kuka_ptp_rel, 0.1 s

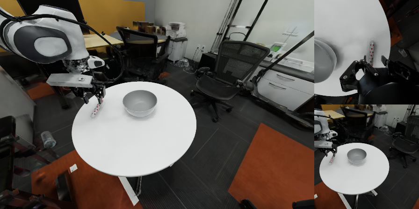R joints 2 24 9 -133 -11 156 -30, 494 114 53, -3 0 -100, -76 65 2, 60. Camera 439 -377 415, 53 53 -67, 74 -67 6

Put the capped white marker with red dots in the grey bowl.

PTP_REL {A1 0.04, A2 0.71, A3 -0.14, A4 0.16, A5 -0.16, A6 0.58, A7 0.05}
GRIP(59.9)
